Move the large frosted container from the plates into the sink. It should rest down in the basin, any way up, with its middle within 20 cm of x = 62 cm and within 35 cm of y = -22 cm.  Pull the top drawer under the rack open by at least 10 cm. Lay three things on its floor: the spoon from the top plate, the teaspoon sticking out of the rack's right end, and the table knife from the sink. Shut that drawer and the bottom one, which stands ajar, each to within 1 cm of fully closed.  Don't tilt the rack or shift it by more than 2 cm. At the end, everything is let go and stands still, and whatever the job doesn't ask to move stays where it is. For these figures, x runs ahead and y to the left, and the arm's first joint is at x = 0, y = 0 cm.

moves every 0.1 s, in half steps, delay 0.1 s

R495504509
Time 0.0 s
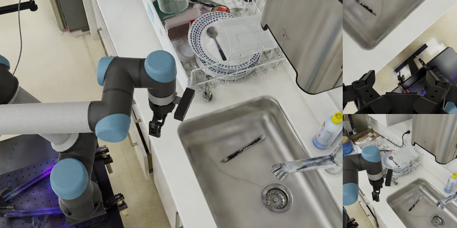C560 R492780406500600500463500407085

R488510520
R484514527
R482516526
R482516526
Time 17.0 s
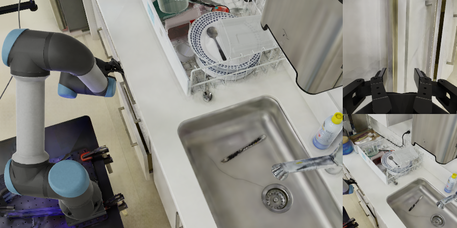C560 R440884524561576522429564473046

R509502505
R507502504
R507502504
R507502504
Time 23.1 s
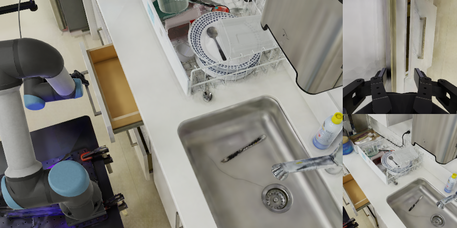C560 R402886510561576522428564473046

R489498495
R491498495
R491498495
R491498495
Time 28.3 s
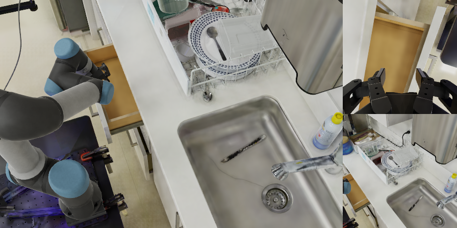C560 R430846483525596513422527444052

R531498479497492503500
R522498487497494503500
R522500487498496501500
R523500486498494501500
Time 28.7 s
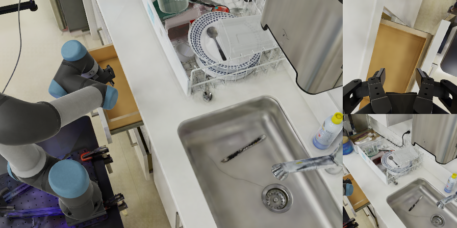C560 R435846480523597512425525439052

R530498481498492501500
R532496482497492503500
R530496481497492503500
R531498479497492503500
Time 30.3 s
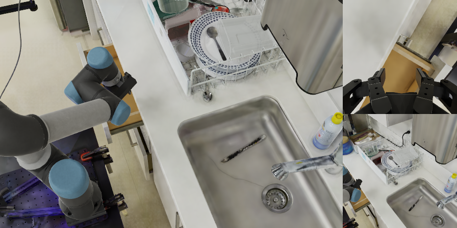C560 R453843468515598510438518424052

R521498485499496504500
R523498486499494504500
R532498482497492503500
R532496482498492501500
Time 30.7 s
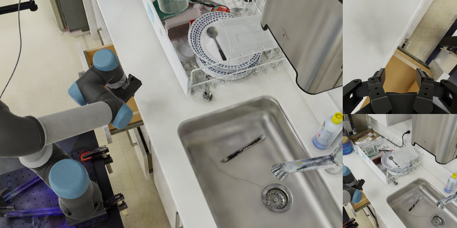C560 R456843466513599510440516422052

R532496482498492501500
R532496482497492503500
R530496481497492503500
R532494482497492503500
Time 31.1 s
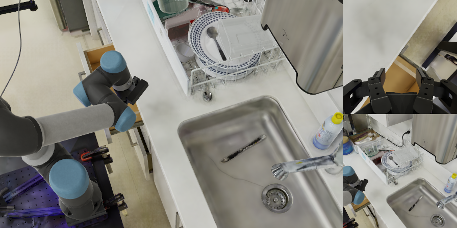C560 R462842462511599508445513418052

R522496487
R524496488499496502500
R525498486499494502500
R532496482498492501500
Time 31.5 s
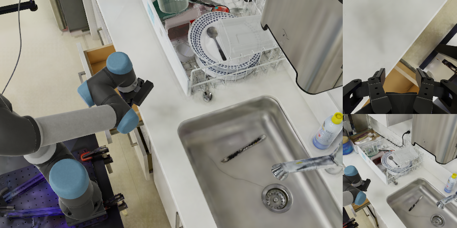C560 R466842459509599508448512416052

R532496482498492501500
R534496482498492501500
R534496481497492503500
R532496482497492503500
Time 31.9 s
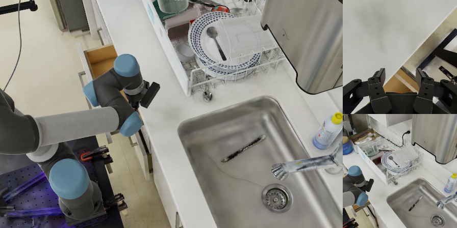C560 R471841456508599506453509412052

R532496482497492503500
R522498487
R524498488498494501500
R526498489499494502500
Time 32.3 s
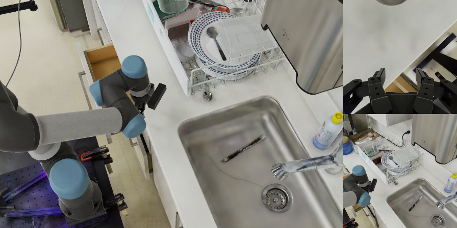C560 R474841454506600505456508410052

R535498485498492501500
R536498483498492501500
R536498483498492501500
R534498482498490501500
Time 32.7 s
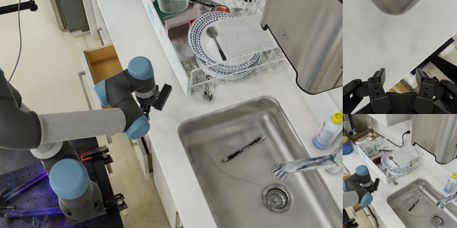C560 R479840451505600504461506408052

R533498484498490501500
R533498484498490501500
R526500489
R526500489499494502500
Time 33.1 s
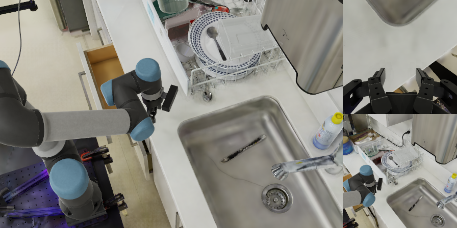C560 R484840449504600503467505406052

R528500489499494502500
R535500485499490502500
R535502485498490501500
R535502485498490501500
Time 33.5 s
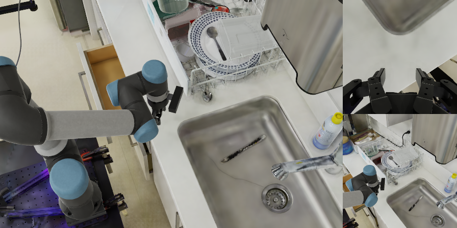C560 R489840446503600503473504404052

R537500487498490501500
R537500487499490502500
R537500485498490501500
R526502489498494501500
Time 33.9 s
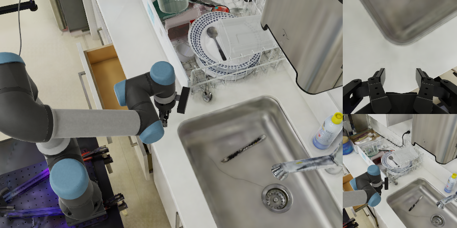C560 R495840444502600502479502402052

R525502490498494501500
R527504491499492502500
R536502489499488502500
R537504487500488500500
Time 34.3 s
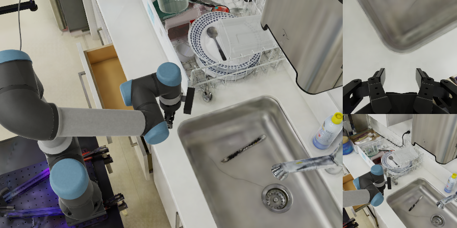C560 R499841443501600501485501401052

R538502490500488500500
R539504488500490500500
R538502490498488501500
R532504488498490501500
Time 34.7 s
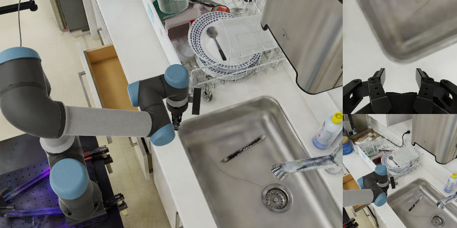C560 R504841441501600501491501400052

R534504491498490501500
R536504491500490500500
R538504492500488500500
R538504492500488500500
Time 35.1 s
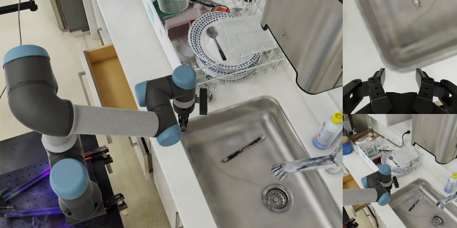C560 R509841440500600500498500400052

R538506492500488500500
R538506490500488500500
R538506490500488500500
R531504492500492500500
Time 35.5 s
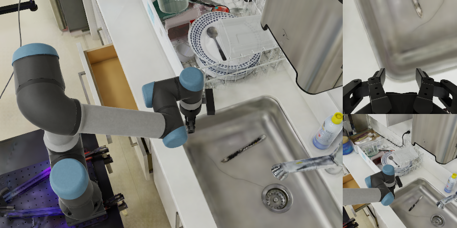C560 R515842439500600500507500400052

R531504494500492500500
R531506494500490500500
R539506494500488500500
R539508494500488500500
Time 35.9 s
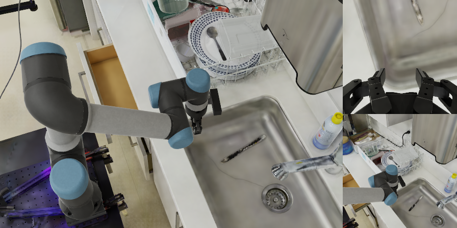C560 R520843439500600500513500401052

R539506494500488500500
R537508494500488500500
R539506494500488500500
R527506493500492500500
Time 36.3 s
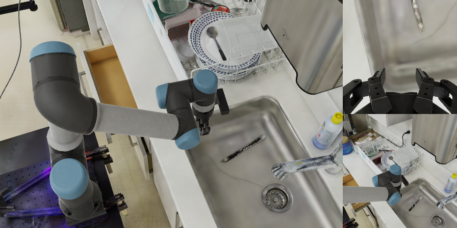C560 R526844438500600500522500402052

R529506493500492500500
R529508493500492500500
R539508494500488500500
R537508494500488500500
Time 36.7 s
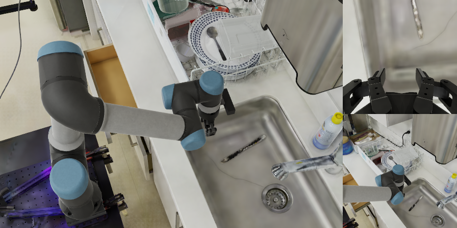C560 R531845438500600500528500404052

R539508494500488500500
R537508494500488500500
R537508494500488500500
R525506492500492500500
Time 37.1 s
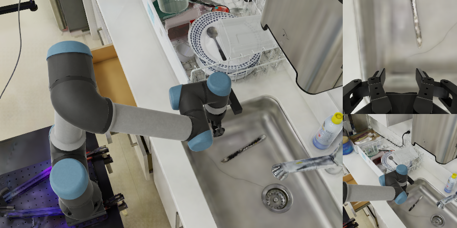C560 R537846437500600500536500407052

R526508495500494500500
R528510495500492500500
R538514496500490500500
R537514494500490500500
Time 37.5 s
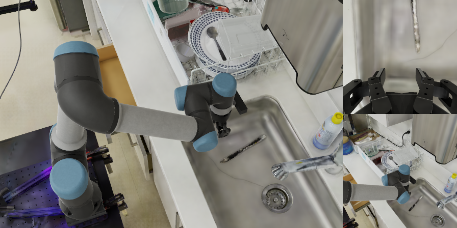C560 R541848437500600500541500409052

R537512494500492500500
R537512496500490500500
R538512496500490500500
R533512495500492500500
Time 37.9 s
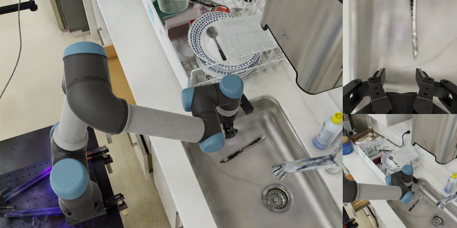C560 R547849437500600500547500412052

R531514494500494500500
R530516496
R535520499500494500500
R535520499
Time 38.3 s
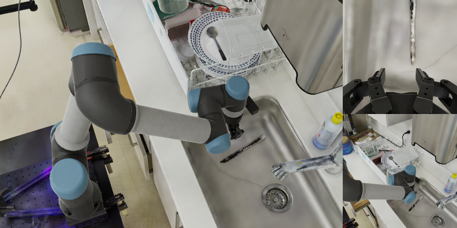C560 R551851437500600500550500413052

R536520498500494500500
R534518497500496500500
R534518497500494500500
R526516497
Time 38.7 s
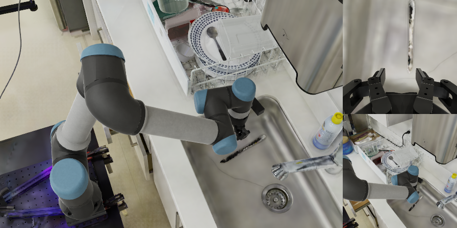C560 R557855438500600500554500416052

R525518499
R527520499
R533524501500498500500
R531524500
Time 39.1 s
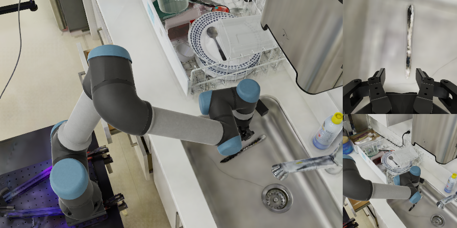C560 R561857438500600500555500416052

R531524502
R529524502
R531524502
R529526502
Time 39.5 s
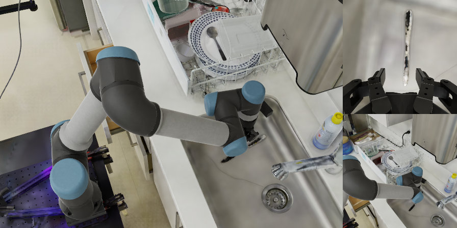C560 R565861439500600500555500417052

R523518500
R520520502
R522520502
R526528503
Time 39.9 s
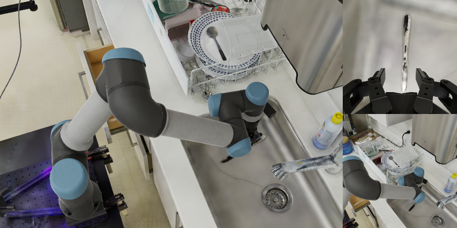C560 R568864440500600500555500417052

R526526503
R528528504
R528528506
R528528506
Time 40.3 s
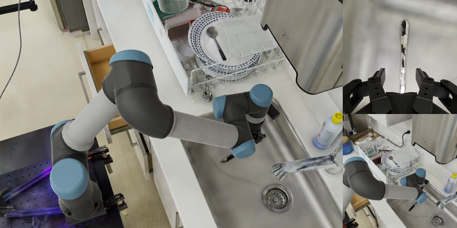C560 R573868441500600500555500417052

R526526505
R520520503
R516522502
R514524502
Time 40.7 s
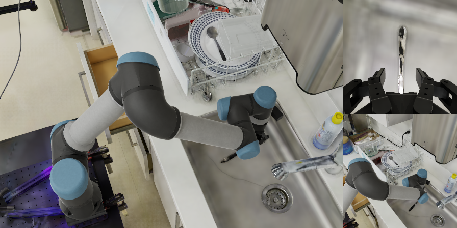C560 R576872442500600500555500417052

R516528502
R513526504
R513524504
R510518503
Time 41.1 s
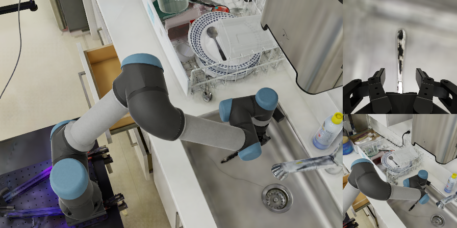C560 R578876442500600500555500417052

R508518500
R504520499
R504522499
R504520499
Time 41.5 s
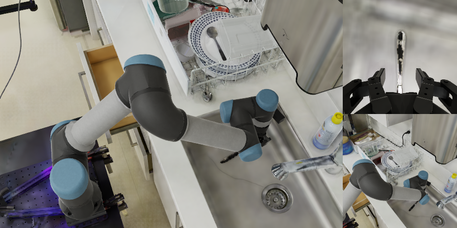C560 R579878442500600500555500417052

R502518499
R502518499
R502516501
R502516501
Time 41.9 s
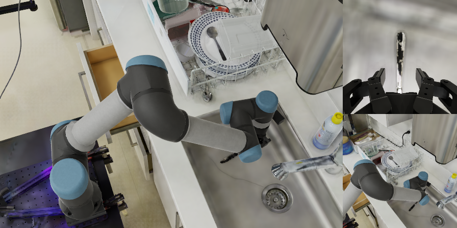C560 R579880442500600500555500417052

R501514498
R502514499
R502512499
R502514499
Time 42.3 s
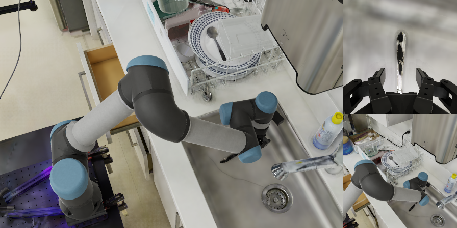C560 R579882443500600500555500417052

R501512498
R501512498
R501512498
R501512498
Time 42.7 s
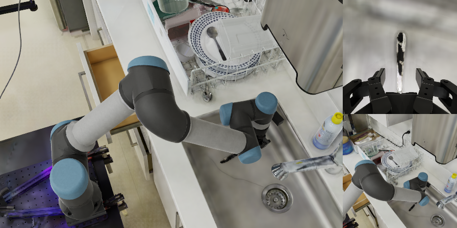C560 R580883443500600500555500417052

R501512498
R501512498
R501514498
R501514498
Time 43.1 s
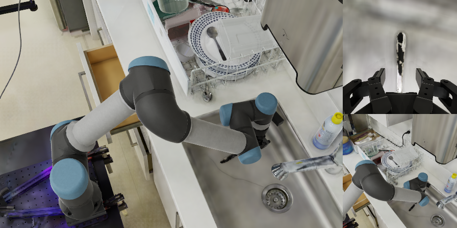C560 R580884443500600500555500417052

R501512498
R501510498
R501510498
R501508498
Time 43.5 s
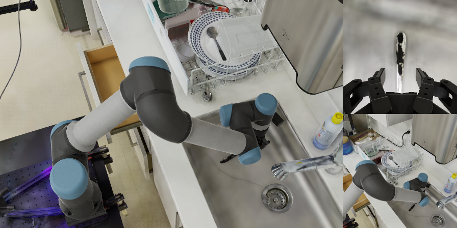C560 R580885443500600500555500417052

R501506498
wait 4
R504498501
R506498502
R507498504
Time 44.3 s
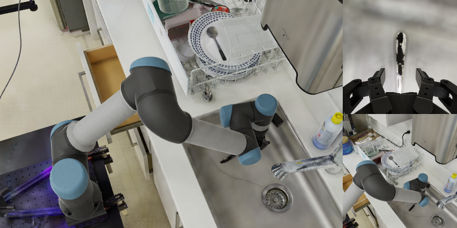C560 R580885443500600500555500417052

R505498504
R505498504
R505498505
R505500505
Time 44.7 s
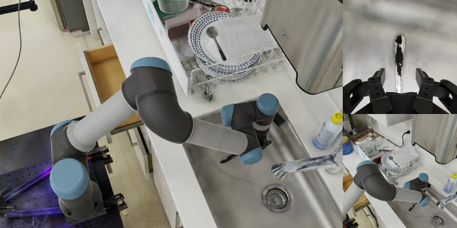C560 R581885443500600500555500416052

R503498505
R501500504
R502502507502502501500
R502502507
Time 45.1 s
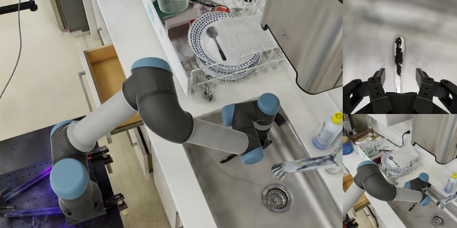C560 R582885443500600500555500416052

R502502507
R503502505
R505502505500502500500
R505502505
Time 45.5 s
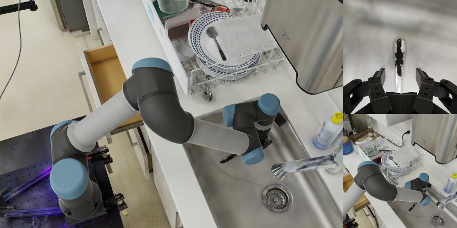C560 R582886444500600501554501416052

R503500505
R499500504
R499500504
R499500504
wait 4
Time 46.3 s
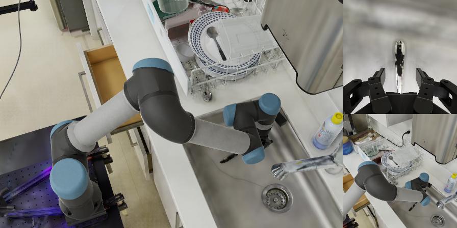C560 R583886445500600501553501415052

R499502502
R498504501
R498504501
R498504499500502500500
R500506500
R500506500
R499508502
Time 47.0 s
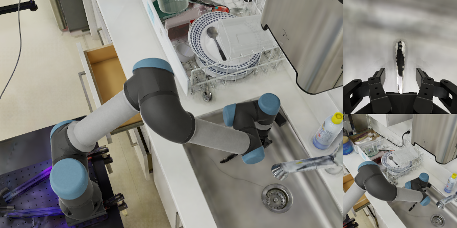C560 R583887445500600501553501415052

R499506502
R499506502
R500504500
R500504500
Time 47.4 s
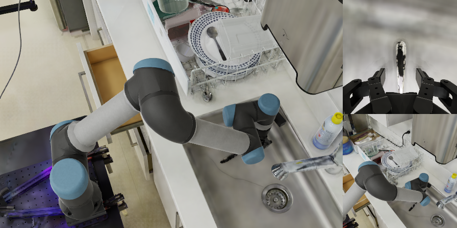C560 R583887445500600501553501415052

R498506499
R498506499
R498504499
R500504500
hold
